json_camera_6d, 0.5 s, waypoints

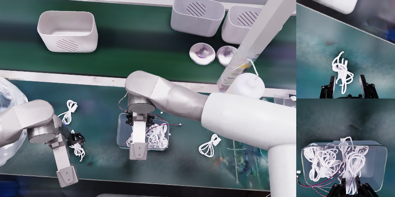R -27 91 840, -4 40 92, -100 -8 -1, 19. L -254 156 829, -3 40 92, -94 30 -16, 52. Camera 868, 3 -40 -91
{"right": {"position": [-0.027, 0.091, 0.840], "rotation": [-0.067, 0.913, -0.402, -0.997, -0.076, -0.006], "gripper": 0.019}, "left": {"position": [-0.254, 0.156, 0.829], "rotation": [0.341, 0.866, -0.365, -0.939, 0.301, -0.163], "gripper": 0.052}}

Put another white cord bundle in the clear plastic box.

{"right": {"position": [-0.028, 0.095, 0.847], "rotation": [-0.066, 0.913, -0.402, -0.997, -0.075, -0.007], "gripper": 0.006}, "left": {"position": [-0.254, 0.160, 0.837], "rotation": [0.342, 0.866, -0.365, -0.939, 0.300, -0.167], "gripper": 0.053}}
